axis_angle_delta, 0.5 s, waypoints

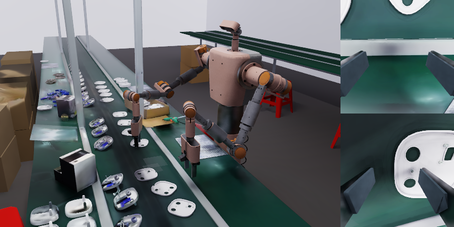R 571 -112 10, -1 0 -100, -44 -90 1, 59. L 448 410 77, -2 1 -100, -2 -100 -1, 78. Camera 991 1612 843, -32 -88 -34, -94 34 0

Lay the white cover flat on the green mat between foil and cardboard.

right position: 0.2 0.3 -0.6; rotation: 0.62 -0.73 0.28 0.2; gripper: 1.9
left position: -0.1 0.2 -0.1; rotation: 0.60 0.67 0.44 0.1
